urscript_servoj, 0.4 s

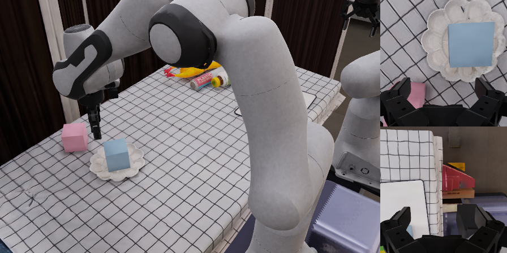R joints -20 -47 -34 -150 -25 107 7, 170 -546 307, 0 0 -100, -100 -2 0, 85. L joints 8 26 -9 -109 5 135 79, 631 258 124, 0 0 -100, -81 59 0, 85. Camera -173 759 840, 51 -60 -62, -76 -65 0
servoj([-0.3565, -0.8218, -0.5989, -2.6262, -0.4436, 1.8701, 0.1152]) # right
rq_move(0) # right
servoj([0.1465, 0.4467, -0.1492, -1.9022, 0.0878, 2.3490, 1.3722]) # left
rq_move(0) # left

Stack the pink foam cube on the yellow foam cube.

servoj([0.1436, 0.6227, -0.1447, -1.6230, 0.1107, 2.2378, 1.4247]) # left
